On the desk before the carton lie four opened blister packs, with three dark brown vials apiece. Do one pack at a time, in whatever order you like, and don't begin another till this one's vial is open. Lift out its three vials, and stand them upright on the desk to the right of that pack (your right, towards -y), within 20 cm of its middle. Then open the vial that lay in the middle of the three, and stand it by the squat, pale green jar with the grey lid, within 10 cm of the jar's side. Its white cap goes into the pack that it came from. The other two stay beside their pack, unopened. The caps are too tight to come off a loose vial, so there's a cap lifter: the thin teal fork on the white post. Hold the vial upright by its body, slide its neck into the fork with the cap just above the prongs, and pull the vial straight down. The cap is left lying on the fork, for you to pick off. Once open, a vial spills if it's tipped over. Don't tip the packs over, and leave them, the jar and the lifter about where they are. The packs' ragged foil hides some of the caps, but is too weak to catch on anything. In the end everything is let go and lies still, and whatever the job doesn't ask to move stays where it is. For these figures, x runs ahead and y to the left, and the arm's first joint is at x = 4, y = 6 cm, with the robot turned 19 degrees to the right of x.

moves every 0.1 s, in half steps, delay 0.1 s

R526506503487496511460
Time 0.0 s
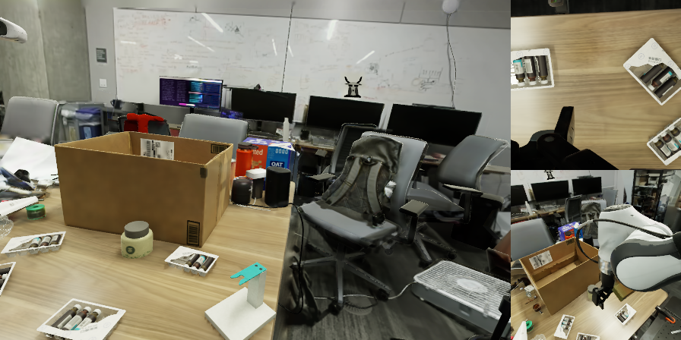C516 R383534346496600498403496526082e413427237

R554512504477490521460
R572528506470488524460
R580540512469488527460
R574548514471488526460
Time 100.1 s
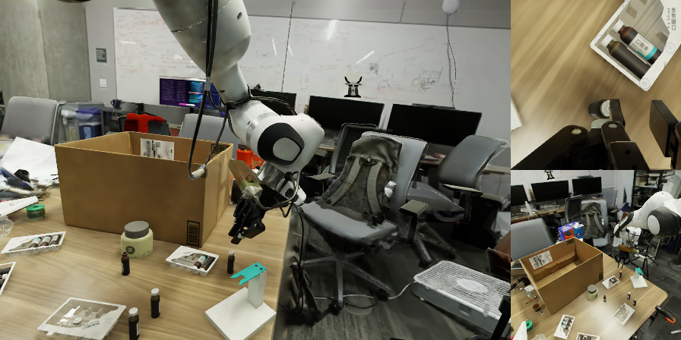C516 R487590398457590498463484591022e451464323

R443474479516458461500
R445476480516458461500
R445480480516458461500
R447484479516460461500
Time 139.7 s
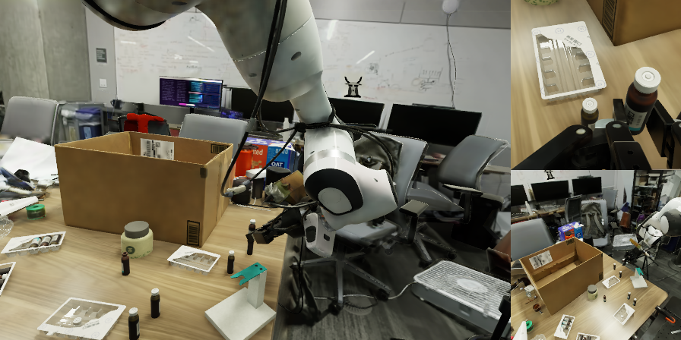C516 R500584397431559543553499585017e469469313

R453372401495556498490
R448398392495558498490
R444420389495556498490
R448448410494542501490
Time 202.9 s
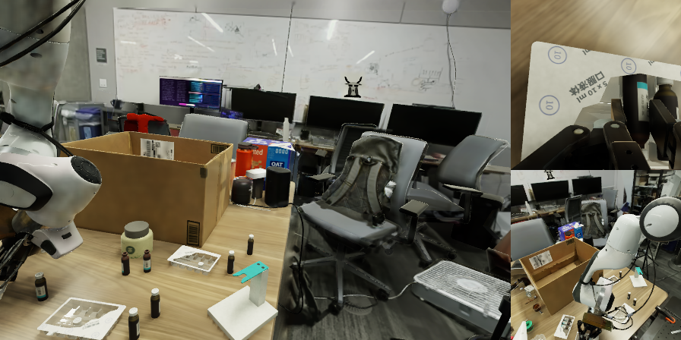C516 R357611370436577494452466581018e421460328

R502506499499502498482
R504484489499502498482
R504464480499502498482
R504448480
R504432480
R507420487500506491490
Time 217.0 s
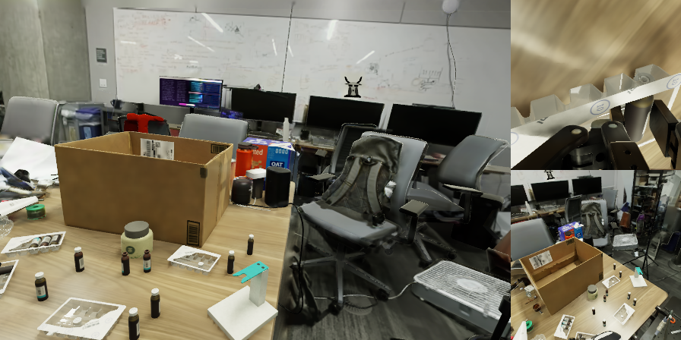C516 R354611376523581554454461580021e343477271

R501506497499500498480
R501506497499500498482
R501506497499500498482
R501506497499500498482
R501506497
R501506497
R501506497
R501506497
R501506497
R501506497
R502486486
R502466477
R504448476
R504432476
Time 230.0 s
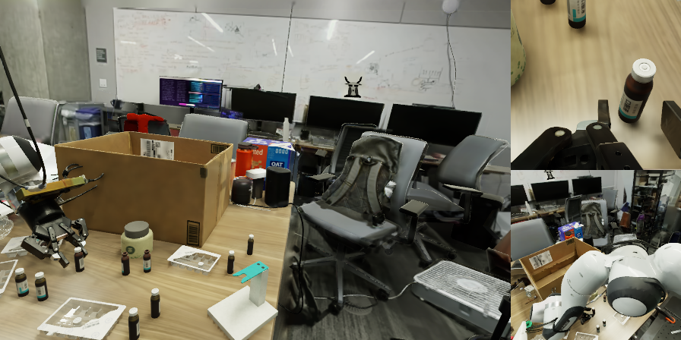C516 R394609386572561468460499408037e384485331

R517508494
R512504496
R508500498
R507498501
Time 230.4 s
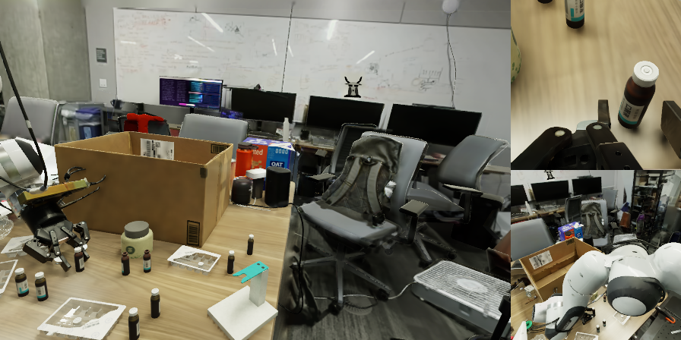C516 R395610386572561468460498408037e384485331

R507496501504498496500
R507496501504498496500
R506496499
R504496498
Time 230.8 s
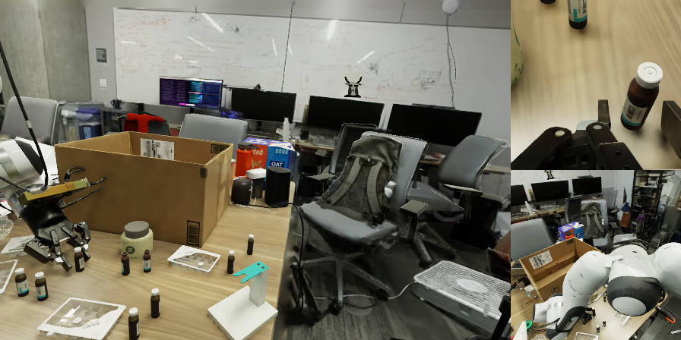C516 R396610386573561468461499408037e384485331

R501494497
R499494498
R497494499
R497494499
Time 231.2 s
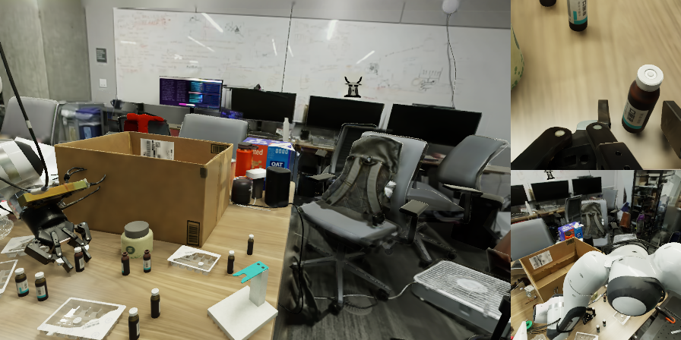C516 R396610386574560469461500408037e384485331

R497496499
hold
hold
hold
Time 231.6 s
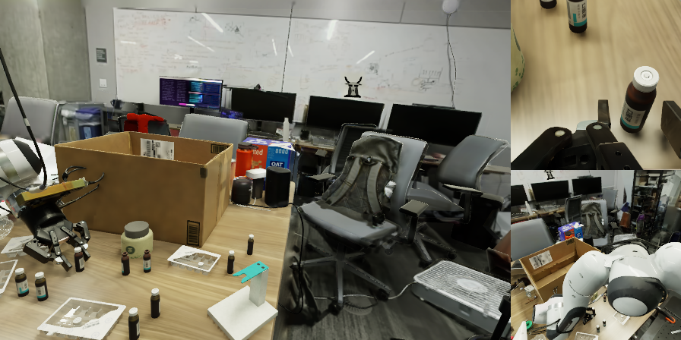C516 R396610386574560470461501408037e383484331

hold
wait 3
R500502500498502501462
R500502500498502501462
R500500500498502501464
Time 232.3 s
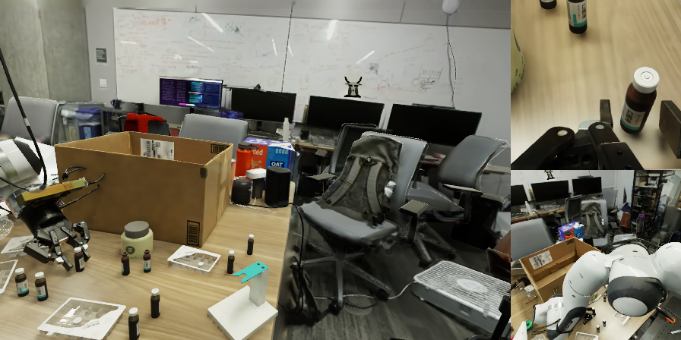C516 R396610386574560470461501408030e383484331

R500500500498500501474
R500476500498500501482
R500454500498500501482
R526428489498498501482
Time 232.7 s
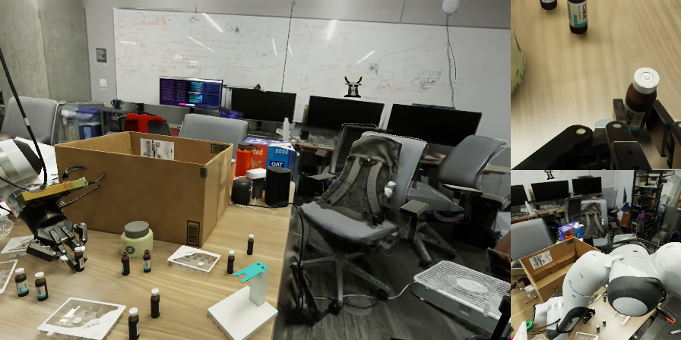C516 R396609386574560470461501408017e384483331

R555410475
R581416461496494500490
R595430457496492500490
R598448455496490502490
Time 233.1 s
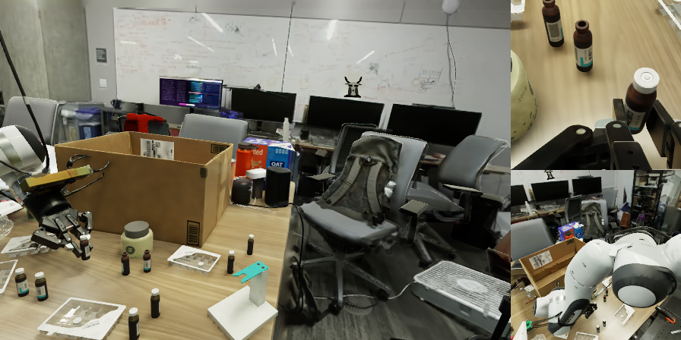C516 R402599385575559470461502408017e386474328

R572466461497490504490
R571472462496490504490
R573474463497490504490
R584472462497490504490
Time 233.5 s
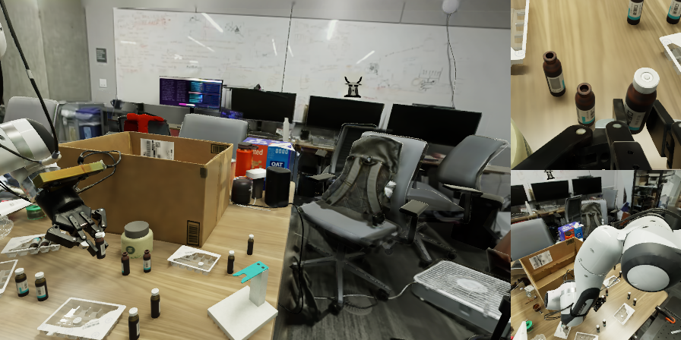C516 R414594379575559471463502407017e391465325

R568478470497492504490
R571478471498492505490
R572480470498492505490
R584480467497490504490
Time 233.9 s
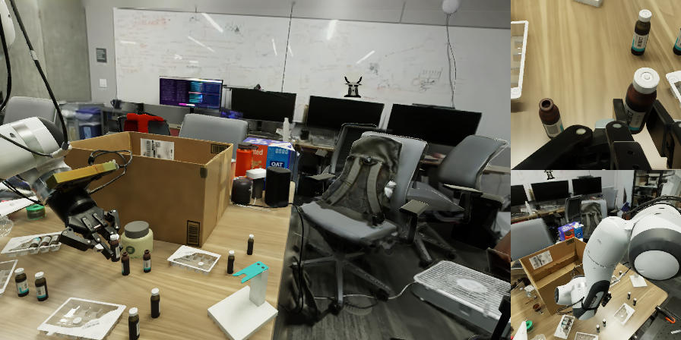C516 R425592375576559472464502407017e394459323

R567482473497492504490
R569484472497492504490e545460482
R572484473498492505490e546462481
R581486470498490505490
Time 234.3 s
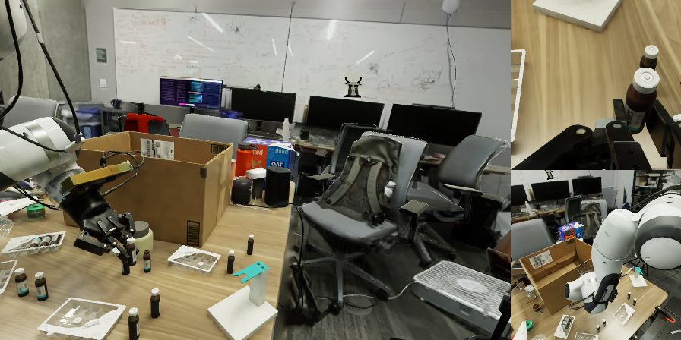C516 R436591371577558474466502406017e399454321

R564488477498492505490
R568488475498492505490
R570488474499492503490
R580490471499492503490
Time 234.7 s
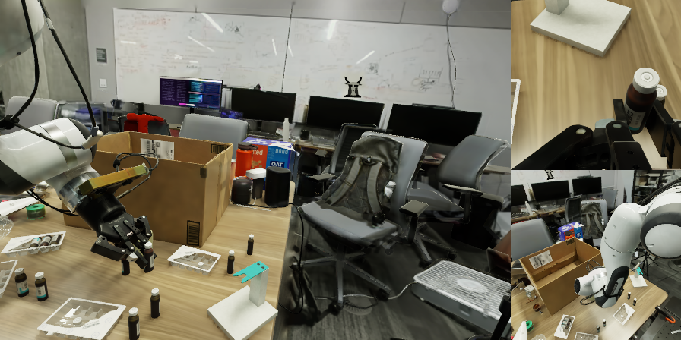C516 R448590367577559475468501405017e404451319

R564490477499492503490
R567494478500494504490
R572494478500492504490
R581496475500492504490
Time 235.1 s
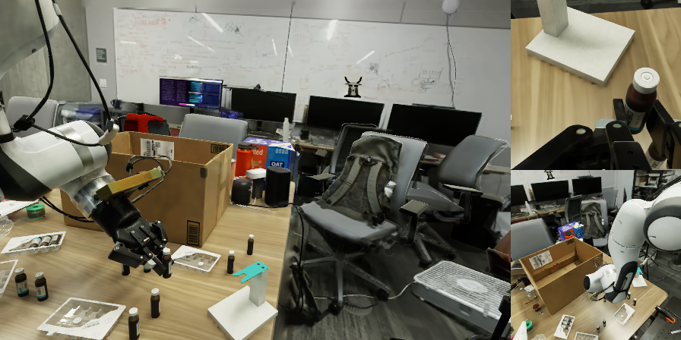C516 R458590362577559476470501405017e408449318

R565496478499494503490
R567500478499494503490
R570502478501492502490
R580506476502492504490
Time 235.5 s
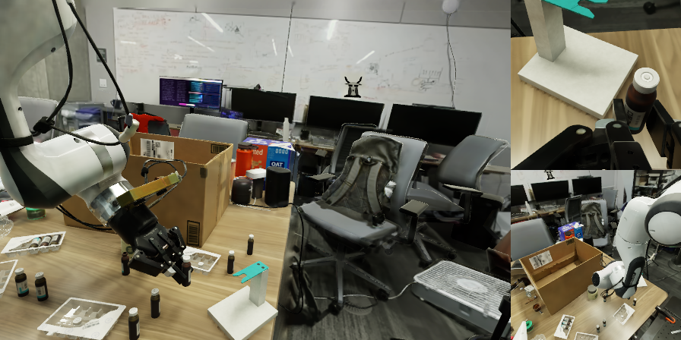C516 R470590358577559477472500404017e412447317

R564504481502494504490
R564510481504494503490
R557512485503494501490
R555516486503494501490
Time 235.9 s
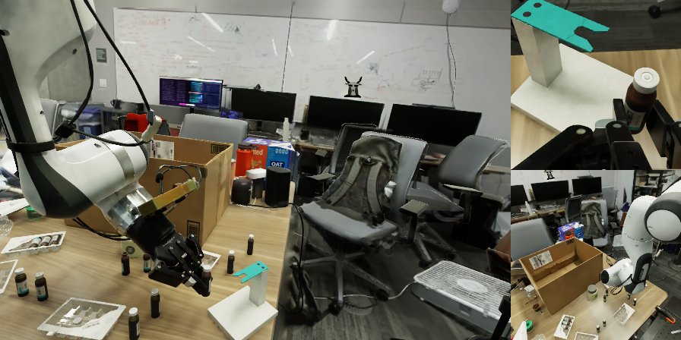C516 R480592354577560479474499403017e415447318

R550518488503494501490
R546520493503494501490
R535518498
R528514506
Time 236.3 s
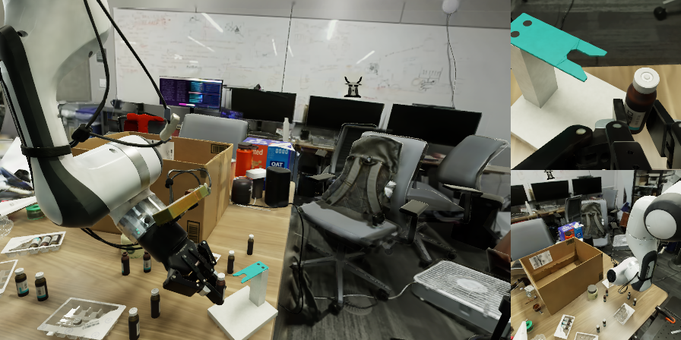C516 R487594351577560481476500403017e418448318

R523512515
R521510523
R523510529
R526512529
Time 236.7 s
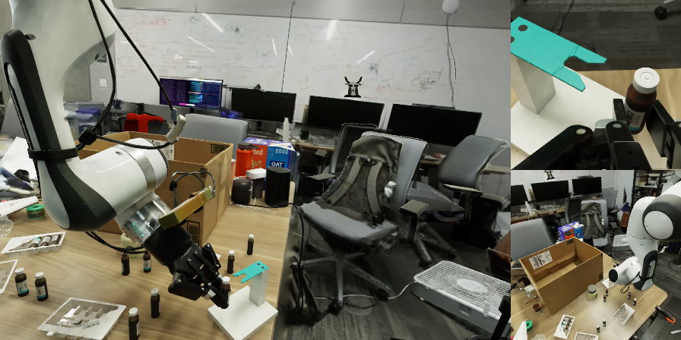C516 R489594351577561481476500403017e419449319

R526512529
R524512526
R521510523
R517510521
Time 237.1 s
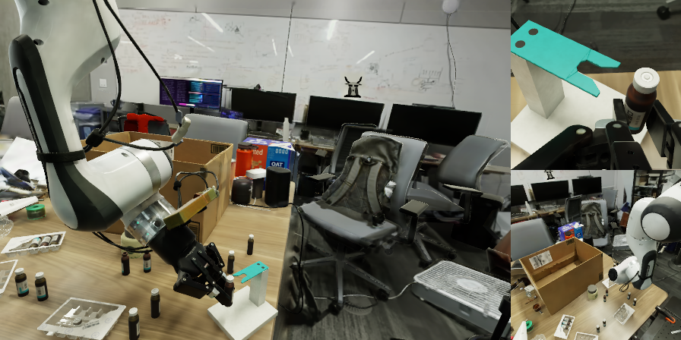C516 R491595352577560481476501403017e419450320

R513508518
R513506516
R513506516
R513506516
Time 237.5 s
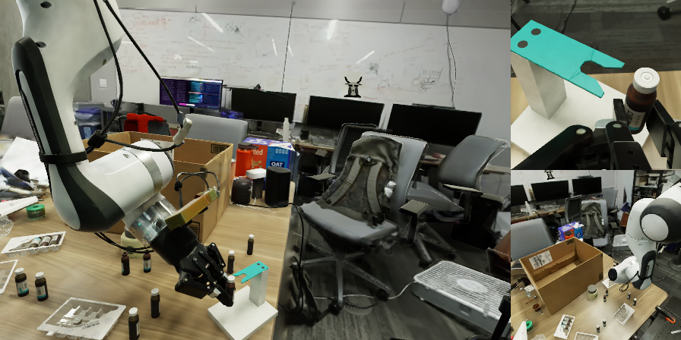C516 R491595353578560481476501403017e419450320

R511506513
R507506510
R503504505
hold
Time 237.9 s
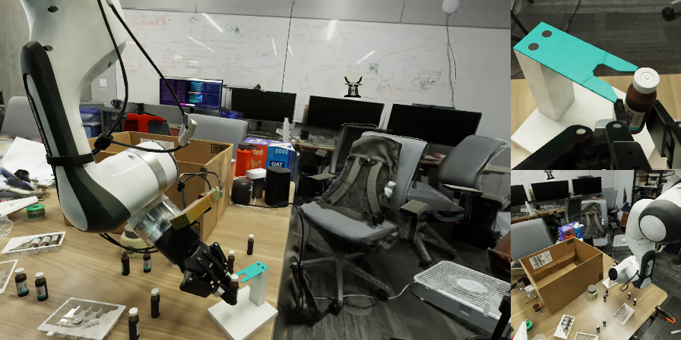C516 R493596354578560482477501403017e420451321

hold
R496498500
hold
hold
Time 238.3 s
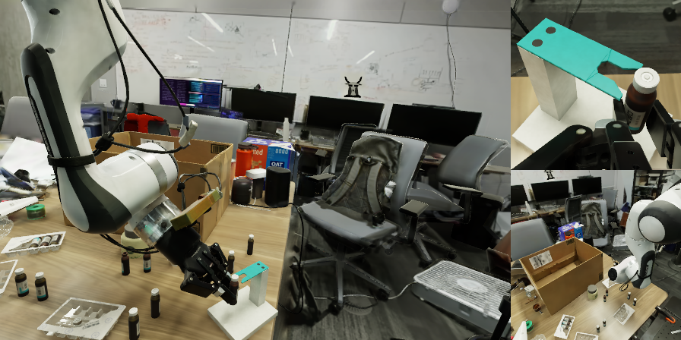C516 R493596355578560483478501403017e420451322

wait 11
R500500496
R500500496
R500500496
hold
hold
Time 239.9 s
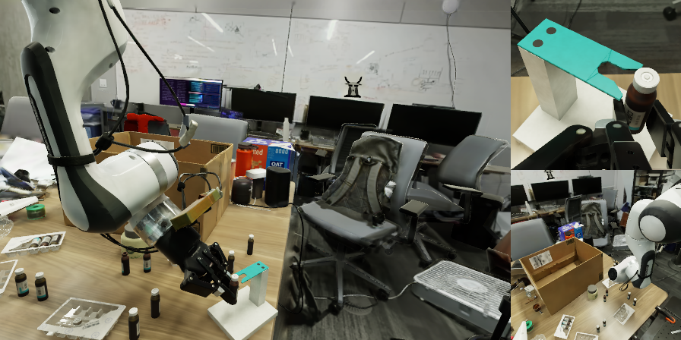C516 R493596355578560483478501403017e420451321

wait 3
R504500504
R508502507
R512502510
R513504513
R513504518
R513506518
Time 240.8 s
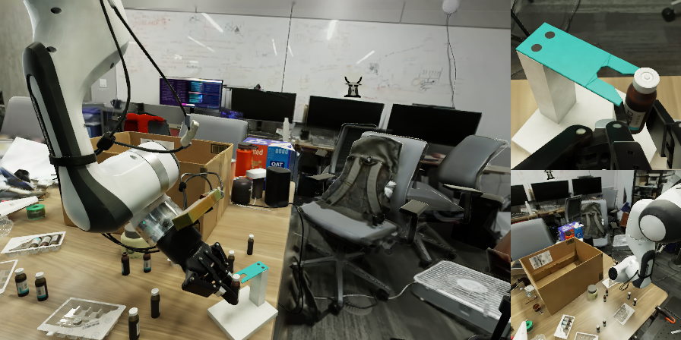C516 R494596355578560482477501403017e421451321

R511506517
R509508513
R506510513
R506510513
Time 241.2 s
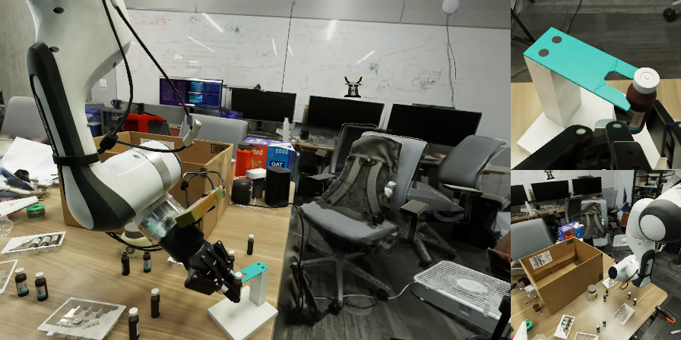C516 R494596356578560482477501403017e421451321

R508510512
R507510510
R506510508
R505510506
R504508504
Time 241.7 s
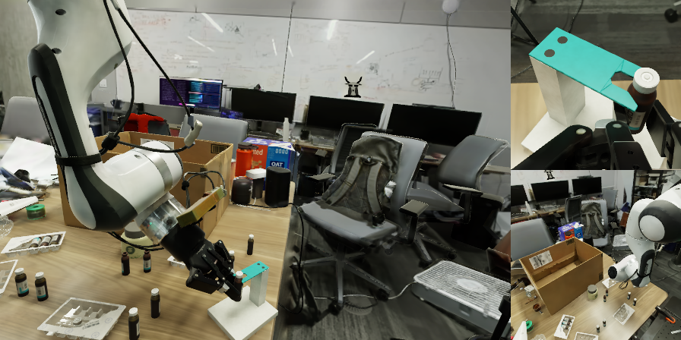C516 R495596357578560483478501403017e421452322

R501506502
R498504501
R497502499
R496500497
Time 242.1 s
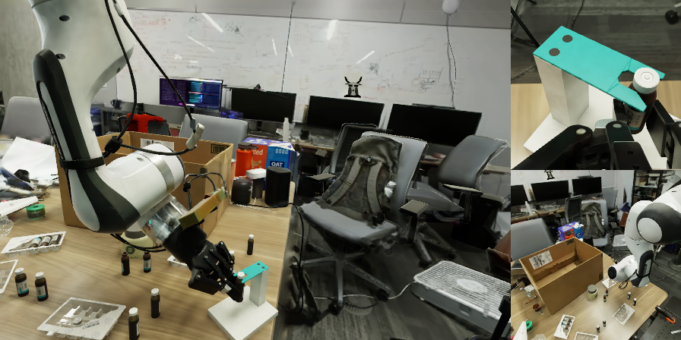C516 R496597357578560482478501403017e421453323

R496500497
hold
hold
hold
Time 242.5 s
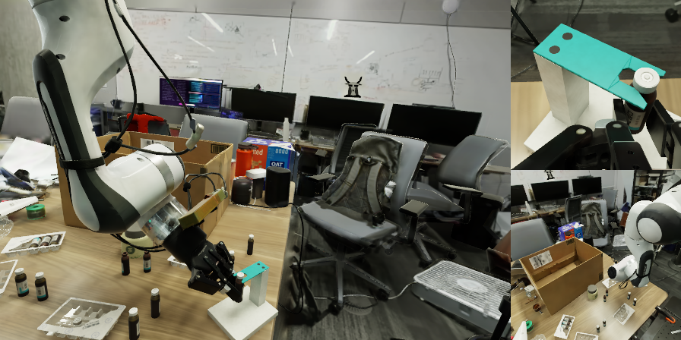C516 R495597357578560482477501403017e421453323

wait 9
R501498502
R504498504
R506498508
R509498509
R510498511
R511498513
R512498514
R513498513
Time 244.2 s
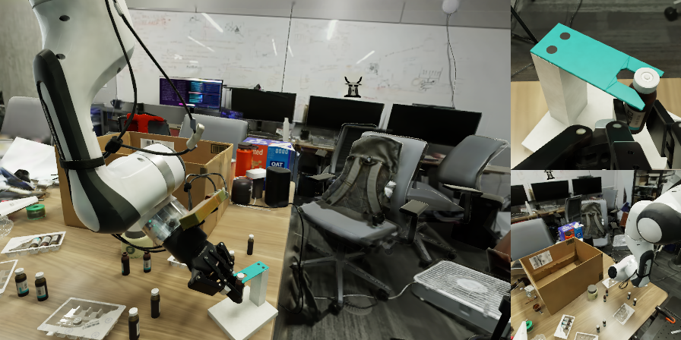C516 R495597357577561482477500403017e421453323

R513500512
R511504508
R512508510
R513514512
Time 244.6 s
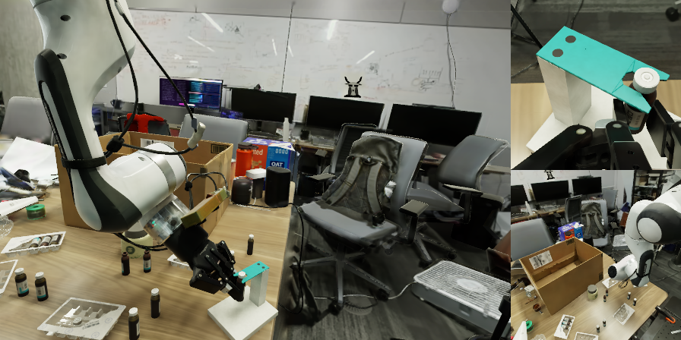C516 R496597358578561483477501403017e421453323

R513518512
R512526510
R512530510
R512534510
R511538508
R511544508
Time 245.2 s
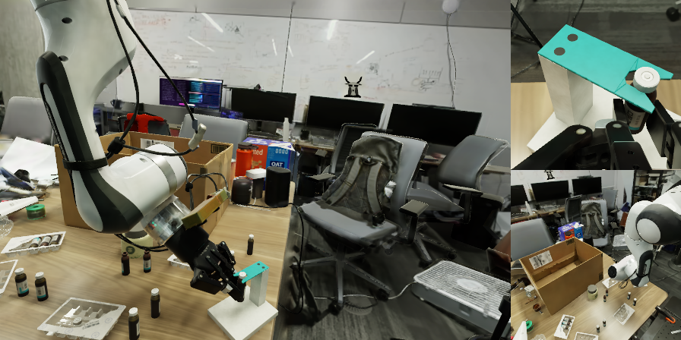C516 R496597358578561483478501403017e421454324

R509542509
R509542509
R509532509
R510524511
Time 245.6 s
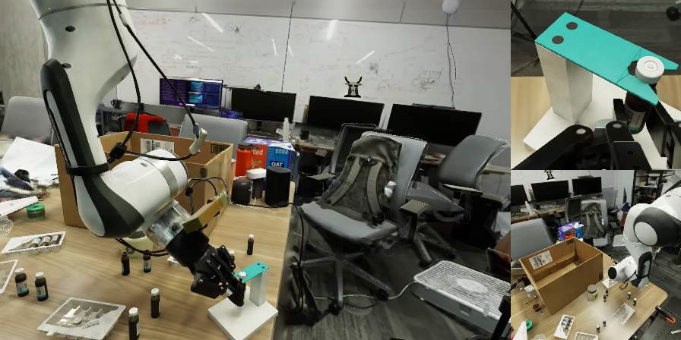C516 R496600358577561482478499402017e421456325

R508518512
R507516510
R505514506
R502512504
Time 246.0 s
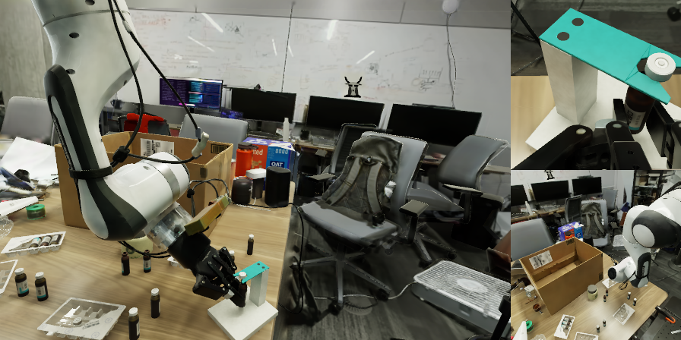C516 R497601359578560482478500402017e421457326

R499508503
R499504503
hold
hold
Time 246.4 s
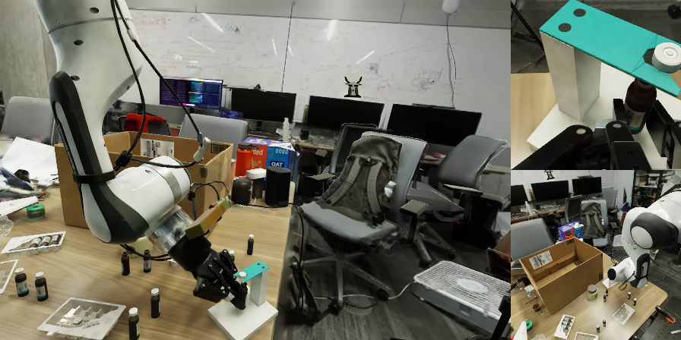C516 R497603359578560482477501403017e422459327

R501496497
R501496497
R501496497
R499496498
R499496498
R499496498
R499496498
R499496498
R499496498
R499496498
R499496498
R499496498
R499496498
R483496484
R469496469
R452490457
R442482451499498498490
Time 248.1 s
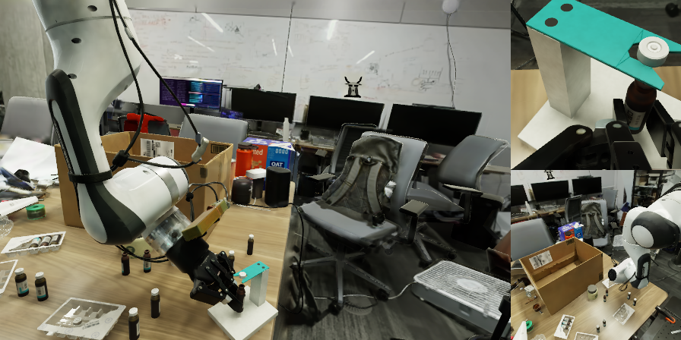C516 R496603357577561482477500403017e421457326

R422456456501492497490
R406430460500488496490
R400422474501486497490
R398424484501488497490
